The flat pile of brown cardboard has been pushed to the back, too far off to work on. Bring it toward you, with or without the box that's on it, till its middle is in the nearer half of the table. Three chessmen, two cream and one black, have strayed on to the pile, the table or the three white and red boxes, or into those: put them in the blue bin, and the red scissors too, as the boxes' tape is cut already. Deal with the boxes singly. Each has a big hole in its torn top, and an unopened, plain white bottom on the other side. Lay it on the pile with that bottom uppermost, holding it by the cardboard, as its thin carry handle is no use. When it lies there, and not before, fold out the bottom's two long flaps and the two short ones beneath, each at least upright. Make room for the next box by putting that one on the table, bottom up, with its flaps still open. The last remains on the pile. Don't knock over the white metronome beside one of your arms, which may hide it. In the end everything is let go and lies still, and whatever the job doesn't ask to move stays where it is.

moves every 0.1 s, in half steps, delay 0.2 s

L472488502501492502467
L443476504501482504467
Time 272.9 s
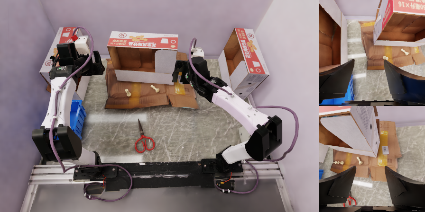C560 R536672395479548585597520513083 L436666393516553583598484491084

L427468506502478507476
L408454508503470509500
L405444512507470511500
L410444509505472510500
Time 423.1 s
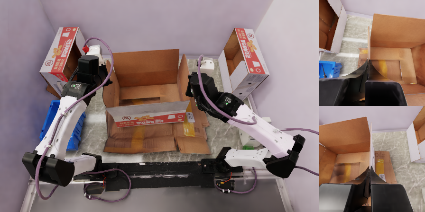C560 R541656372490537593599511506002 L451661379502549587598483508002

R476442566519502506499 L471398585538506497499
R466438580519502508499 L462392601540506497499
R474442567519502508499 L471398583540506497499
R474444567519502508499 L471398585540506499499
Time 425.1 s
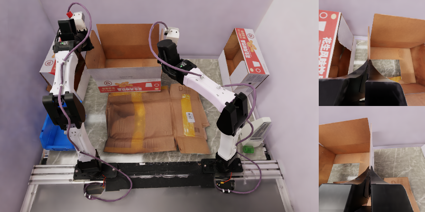C560 R513657417494530595599511502002 L425661428504545589599484503002

R496456534510498509499 L488406540534502498499
R499454531510498507499 L491406537534502498499
R498454529510498507499 L490406535535502496499
R498452529510498507499 L490404535535502496499
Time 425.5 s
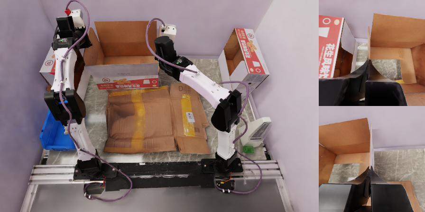C560 R511658421494530595599512502002 L422661432504545589599485503002

R497452530510498509499 L490406535535502496499
R501454525508498509499 L493406529532502497499
R505454520508498509499 L497406524532502497499
R508452515508498509499 L498404520534502498499
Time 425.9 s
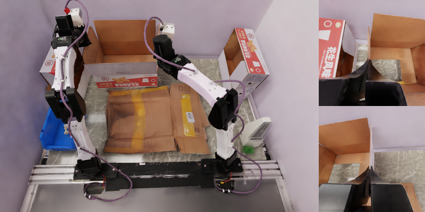C560 R509658424494529595599512502002 L421661435504544589599485503002

R509452513510498509499 L499406518534502498499
R509452513510498509499 L499406518534502498499
R509452513510498509499 L499406518534502498499
R507454512510498509499 L499408518534502498499
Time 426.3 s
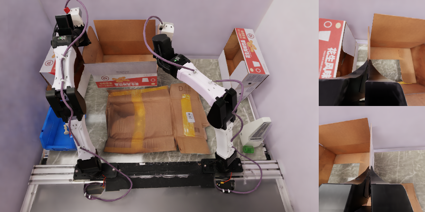C560 R509658424494530595599511502002 L420661435504545589599485503002

R505464510508498507499 L501414517532502499499
R505480506 L506428516527502500499
R502492501 L506438514525502501499
L507446512523504500499
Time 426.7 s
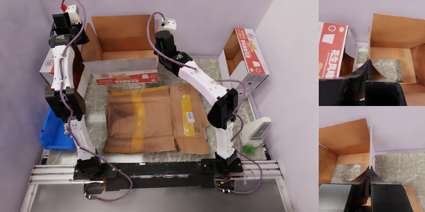C560 R509653426492526596599515504002 L419657436504541591598483503002

R501500496 L507456511518504501499
R500502494 L507464506514502502499
R498504493 L504472501510502501499
R498504493 L502478499506500502499
